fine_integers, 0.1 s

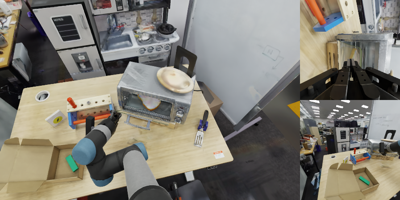R 565 23 201, 66 -50 -57, 46 -34 82, 1. Camera 162 11 914, 51 -20 -84, -35 -94 0
56547,2284,20096,19904,9951,5174,99

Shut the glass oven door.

58489,745,21443,19541,9743,5385,42
